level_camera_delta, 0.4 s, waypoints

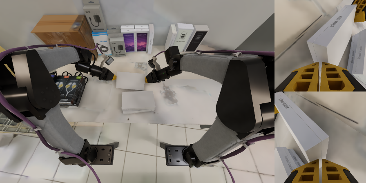R 49 458 292, -75 66 5, 61 66 44, 0. L -141 448 312, 79 61 4, 47 -57 -67, 0. Camera 525, -1 90 43, 100 2 0

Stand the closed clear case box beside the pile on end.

R497460497536473507500 L533459483540514491500
